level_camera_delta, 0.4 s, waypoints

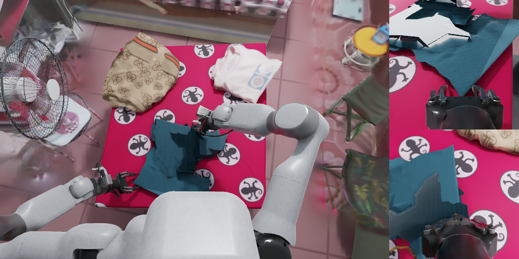R 4 1212 416, -37 92 11, 34 2 94, 0. L -276 1261 177, 60 77 21, 34 0 -94, 56. Camera 1277, 0 94 33, 100 0 0

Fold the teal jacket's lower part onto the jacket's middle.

R502505498500500499500 L500493498494500495495
